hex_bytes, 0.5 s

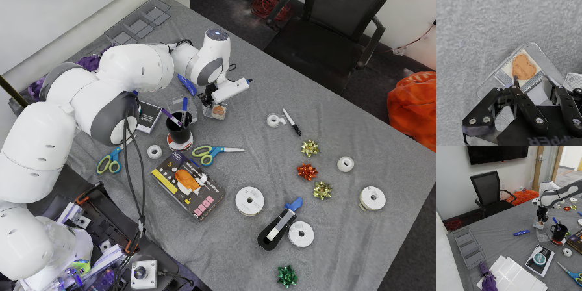R -16 997 691, -3 100 -6, -85 -6 -53, 43. Camera 1052, 0 89 45, 100 0 0

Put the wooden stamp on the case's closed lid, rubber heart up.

8097FD7FB7FF7FC800817
